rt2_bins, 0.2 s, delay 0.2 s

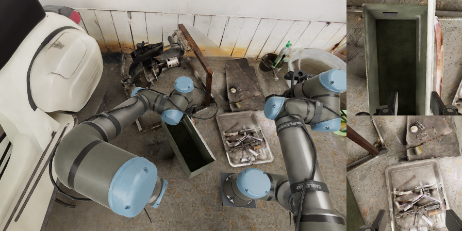R 357 -405 475, 36 8 -93, 6 -100 -7, 77. L 328 2 315, 6 -10 -99, 50 -86 11, 45. Camera -161 48 1202, 49 2 -87, 7 -100 1

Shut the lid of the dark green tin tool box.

0 126 124 119 129 131 129 47 124 135 123 123 125 128 125
